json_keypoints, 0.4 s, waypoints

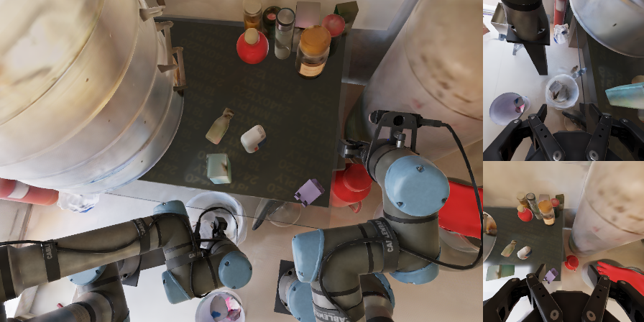R 377 -376 930, 47 -2 -88, 0 -100 3, 88. L 114 -8 622, 19 38 -91, 98 -5 18, 87. Camera 139 -179 1681, 21 11 -97, 15 -99 -8
{"right": {"points": [321.0, -373.7, 1035.4, 377.3, -322.6, 928.1, 377.3, -430.2, 930.9]}, "left": {"points": [92.0, -54.0, 730.9, 166.9, -11.0, 632.0, 61.8, -5.9, 612.4]}}

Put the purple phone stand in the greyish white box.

{"left": {"points": [89.3, -65.3, 738.5, 164.0, -21.3, 639.6, 58.4, -19.2, 619.3]}}
